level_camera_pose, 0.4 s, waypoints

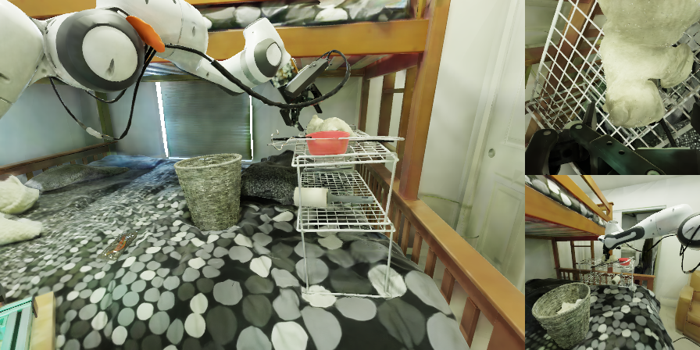R 164 89 883, 54 79 29, -71 61 -36, 88. Camera 511, 0 30 95, 100 1 0
R541522471554579529429561464088

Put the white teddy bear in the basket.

R546528474555579528430562464088
